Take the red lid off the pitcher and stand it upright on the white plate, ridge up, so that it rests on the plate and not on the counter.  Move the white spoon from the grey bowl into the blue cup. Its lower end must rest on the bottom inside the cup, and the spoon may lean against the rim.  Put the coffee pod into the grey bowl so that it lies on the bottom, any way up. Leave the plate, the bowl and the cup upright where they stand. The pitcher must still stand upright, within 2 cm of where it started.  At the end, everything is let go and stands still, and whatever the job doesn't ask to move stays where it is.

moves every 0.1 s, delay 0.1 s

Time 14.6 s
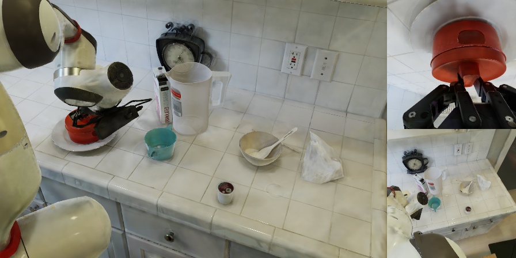C539 R413675483450571551432505427024e427554365

R497503498
R498503498
R499502498
R500502498
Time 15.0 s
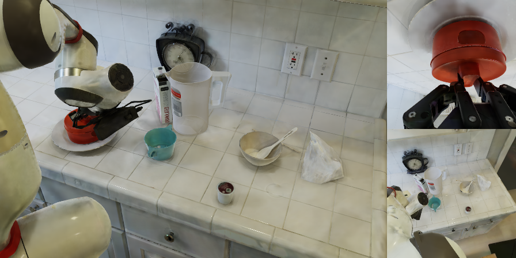C539 R412675483449570551433505426024e427554365

R500502498
R500502498
R500502498
R501500498500501500527
R501499498500501500527
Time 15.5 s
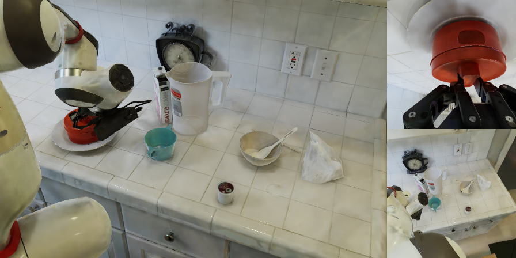C539 R412675483449569551433504426024e427554365

R502498497500500500527
R503496496500500500518
R510486490500500500509
R516476484
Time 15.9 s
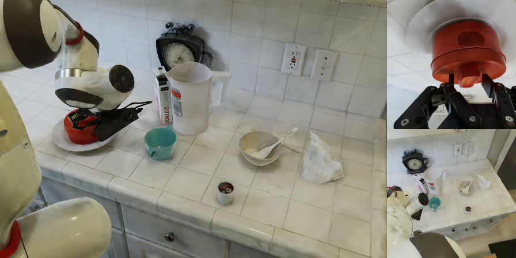C539 R412676483449569551432504427051e427554365

R525468477497505501500
R530461472494510503500
R535461471491517504500
R538464472488521504500
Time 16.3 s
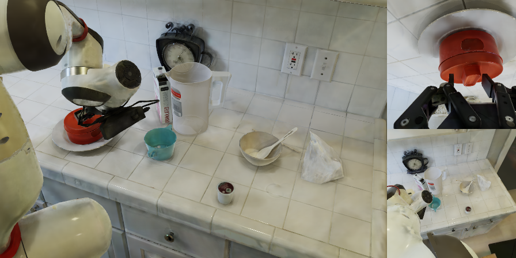C539 R420672479452572550429501430051e431552360

R541470474487523504500
R543474476487523504500
R532480482491518503500
R533482484491517502500
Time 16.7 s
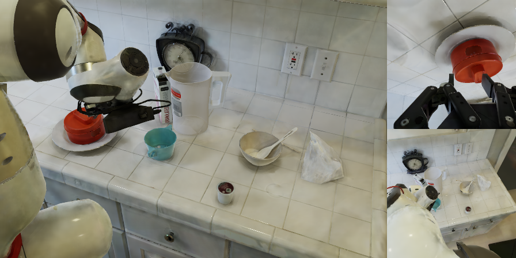C539 R433666474460577550416490447051e438548351

R536484485491518501500
R533485487492516501500
R536485488492518501500
R539485488492519500500
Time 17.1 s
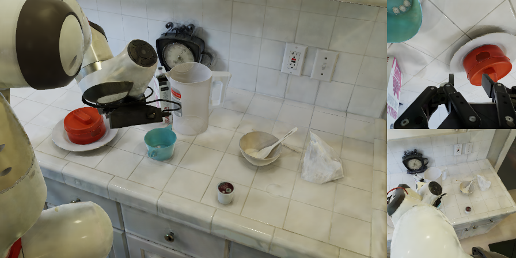C539 R444665470467582547409485462051e441548347

R536485490493517500500
R538485490493518499500
R539485491493519499500
R536485492494518499500
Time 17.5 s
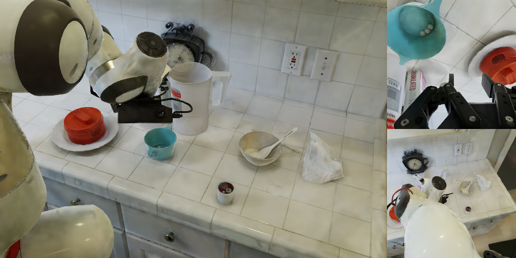C539 R455664468474586544404483477051e442547346

R537485493494518499500
R539484494494518499500
R537484495494517499500
R538484496495518499500
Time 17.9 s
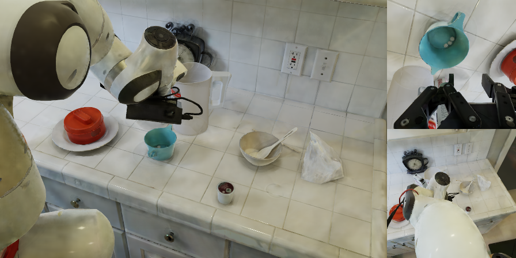C539 R470664464485591539401484499051e444547344

R540484497494518498500
R539486498495518498500
R542487500495518497500
R544489501495519496500
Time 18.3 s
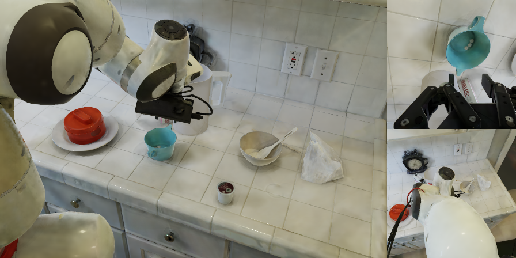C539 R482662461493593535402486517051e445547344

R544490501495518496500
R545491502495519496500
R546490503496519495500
R547490503496519495500
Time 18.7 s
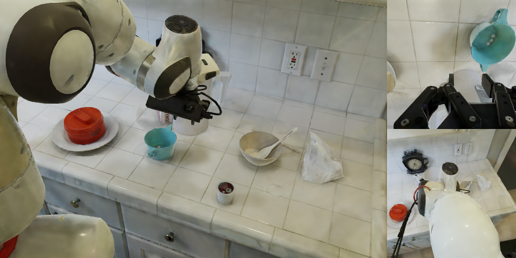C539 R494662460501595531406490532051e446548346

R548490503497519495500
R550490503497520494500
R550490503498520494500
R550491503499520494500
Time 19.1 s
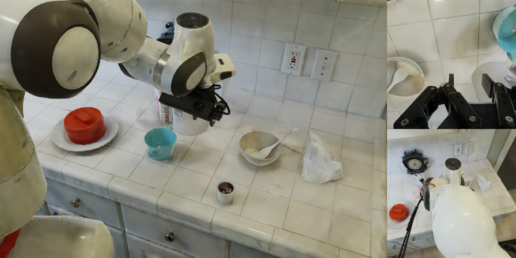C539 R510662458511596526414496551051e447549351

R550491504499520494500
R550490504500519494500
R551490505500520494500
R552490505501520493500
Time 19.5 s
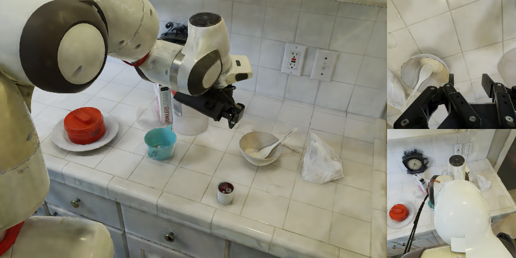C539 R524662456520596521425501566051e449551356

R551490506501520493500
R551491507502520493500
R552491508503520493500
R549491508503519493500
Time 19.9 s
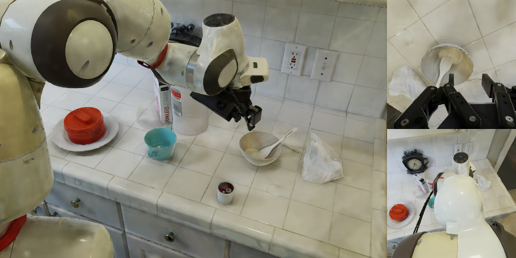C539 R539663455527595517439503580051e450554363

R550491509504520493500
R547492510504519494500
R543492511505518494500
R532491512504514495500
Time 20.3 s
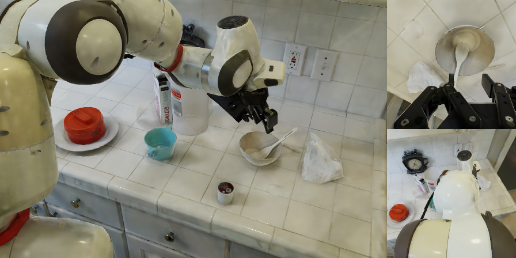C539 R552664453534593512455505589051e453558369

R526491513505513496500
R522490513505511496500
R520490513505510497500
R518489512505509497500
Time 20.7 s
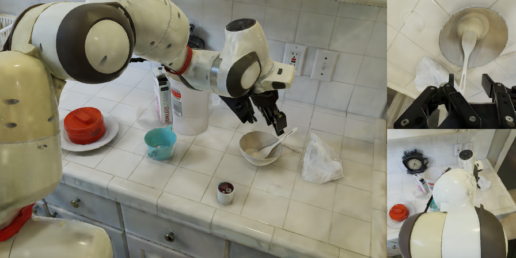C539 R560666453537592509466504594051e454561374

R516489511505508497500
R514488511504508497500
R513488511504507497500
R513488512504507497500
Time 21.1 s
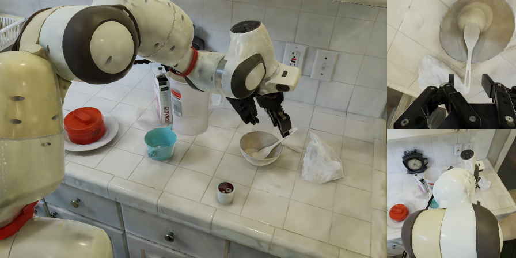C539 R564667453539592508472503596051e456563377

R511488511504506498500
R508487511504505498500
R506486511503504498500
R503485511503503498500
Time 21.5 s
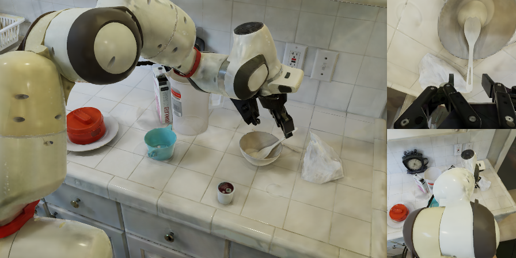C539 R566668454540592507476502597051e456565379

R502484511503502498500
R501484510503502498500
R501484509503502498500
R500487508502501499500
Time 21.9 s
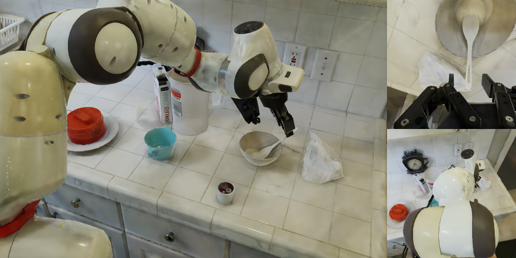C539 R567667455540591508477502597051e457565379

R499491505
R497495502
R497498499
R497499498
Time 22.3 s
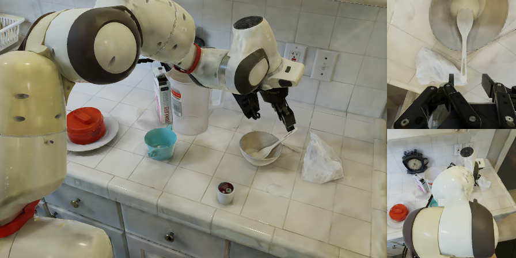C539 R568664457541591509478500598051e456565379

R498499497
R498499498
R499499498
R498499499
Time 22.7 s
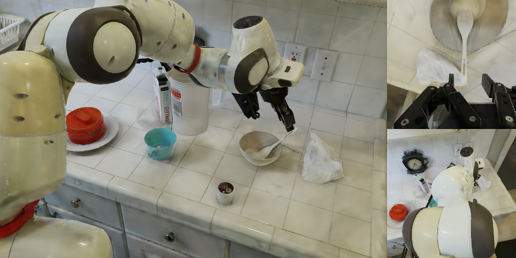C539 R567664457541591509478501598051e456565379

R499499499
hold
hold
hold
hold
R499501499
R499501499
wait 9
R505511501501502499500
R510522502501503499500
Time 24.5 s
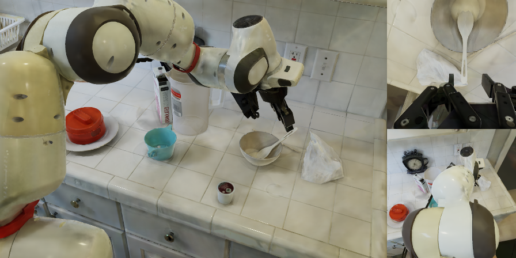C539 R567664456541591509478501598051e456565379

R513527503501504499500
R517530505501504499500
R518527507501504499500
R518523509502503498500
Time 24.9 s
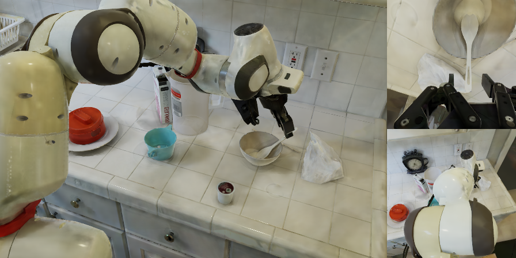C539 R567670455540591507479502598051e457566380

R517518511502502498500
R516515512503502498500
R515512511502502498460
R514509511502502498460
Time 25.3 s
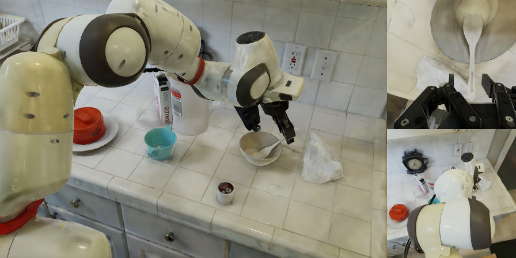C539 R569674455540591507480502598050e459569382

R513507510502502499460
R512506510502502499463
R511505509502502499473
R511505509502502499484
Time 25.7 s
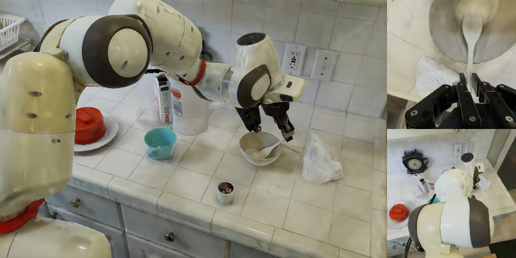C539 R570675455540591507480502598014e459570383

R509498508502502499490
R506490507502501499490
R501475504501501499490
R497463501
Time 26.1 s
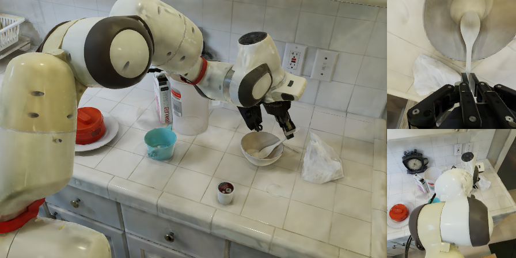C539 R571675457541591507481501598011e460570384

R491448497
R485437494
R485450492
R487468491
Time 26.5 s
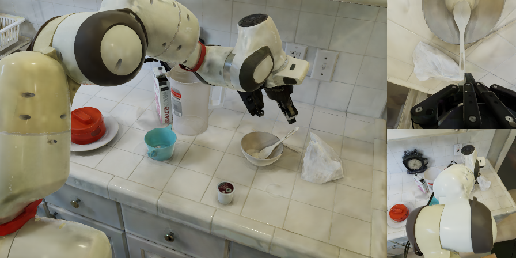C539 R571663459543590509481499598000e458567381

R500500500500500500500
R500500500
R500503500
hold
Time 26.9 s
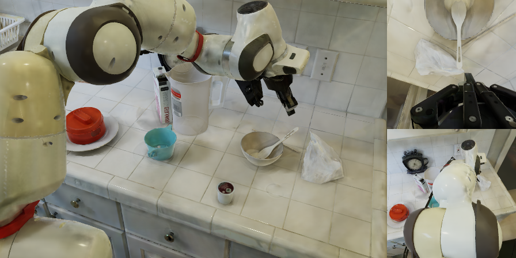C539 R570656459542590510480498598000e457564378

hold
hold
R502504499500500500540
R503510498500500500540
R505521495499501500540
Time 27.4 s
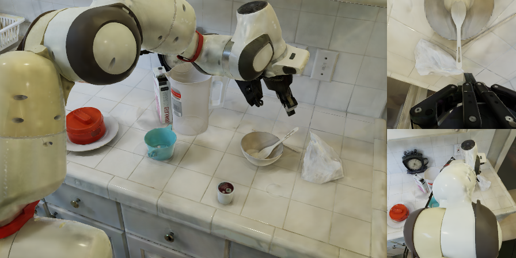C539 R570656459542590510480498598003e457564378

R506531494498501500530
R507536495499501500520
R506536497500500500510
R505531499
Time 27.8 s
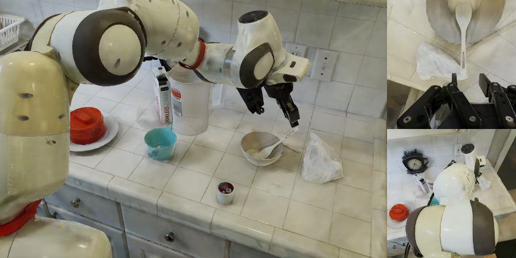C539 R571663458542590508481501598043e458567380

R503521499
R503516500
R502513500
R502513500
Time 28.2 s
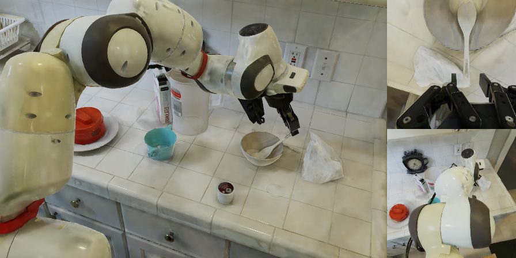C539 R572669458542590507481501598043e460569383

R502513500
R502513500
R502513500
R502513500
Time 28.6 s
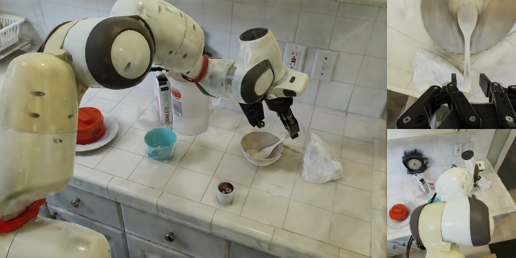C539 R573673458542590507481501598043e460571384

R502510500
R502507500
R502504500
R501503501
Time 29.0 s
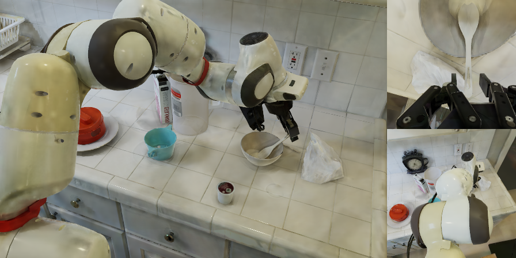C539 R573675458542590508481501598043e461572384

R501502500
hold
hold
hold
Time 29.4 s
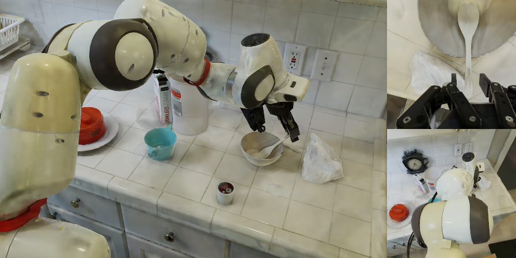C539 R573675458542590508481500598043e461572385

hold
hold
R500501500500500500460
R500501500500501500460
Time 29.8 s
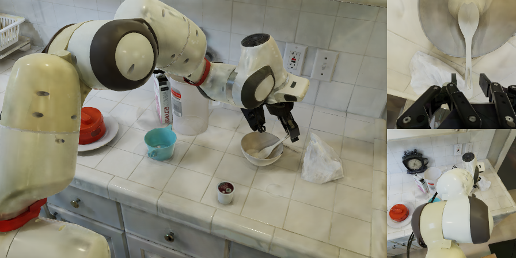C539 R573675458542591509481500598042e461572385

R500501500500501500460
R500501500500500500471
R500500500500500500481
R500500500500500500489
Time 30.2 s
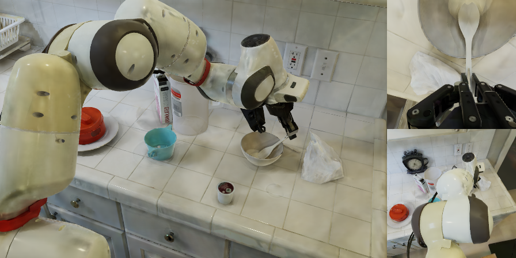C539 R573676458542591509481500598012e461572385

R500500500500500500489
R500500500500500500489
R498493499
R497485499
R494471498
R491458496
R486442493
R480431489
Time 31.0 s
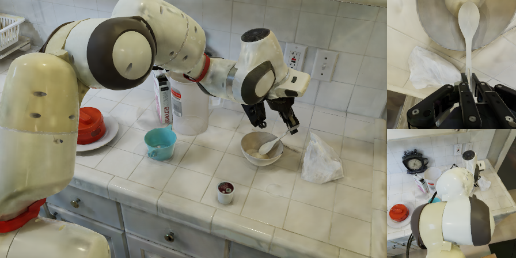C539 R574672459543590510480498598012e461571384

R481446488497501501490
R484466488497502502490
R488486488497503502490
R492498488497503501490
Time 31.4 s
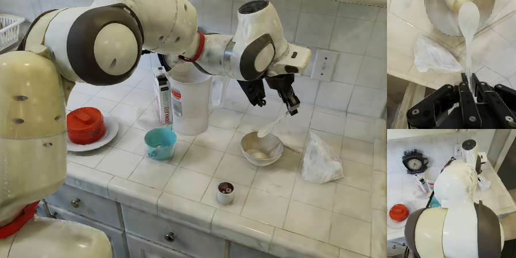C539 R571654459542590512479498598012e457564377

R494501488497503501490
R494500489497502501490
R494499492
R495497494
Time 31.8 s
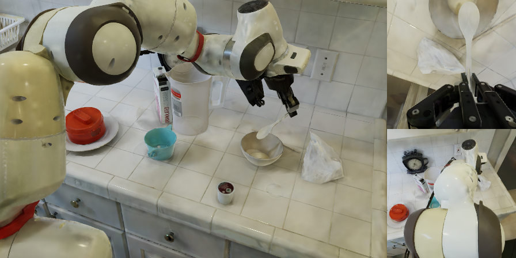C539 R570655457542590509480500598012e457563377

R496497497
R497497498
R499498499
hold
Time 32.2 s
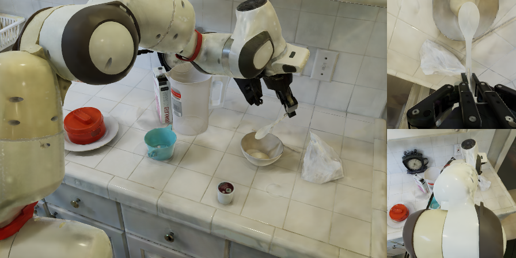C539 R569654456542591508481500598012e456562376

hold
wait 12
R487498497500504499490
R473495493501509498490
R459492489501513498490
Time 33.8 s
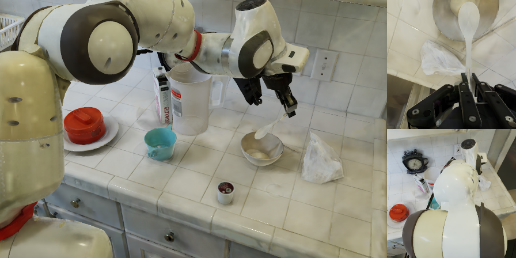C539 R568654456542591508481500598012e456562375

R462493490502510500490
R458493488502511501490
R457494485502513501490
R452494483501515500490
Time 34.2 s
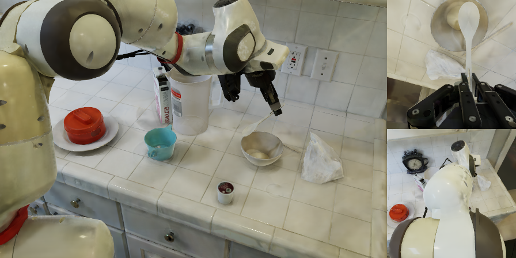C539 R558652455545589503493501600012e450559372

R460496487502512501490
R458497489502512501490
R457497488502514501490
R452497487501516500490
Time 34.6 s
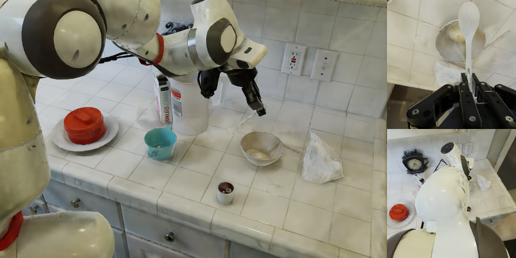C539 R546651453547588497505501600012e445555367

R461497490501512501490
R459497491501513501490
R459497490501514500490
R453497489501516500490
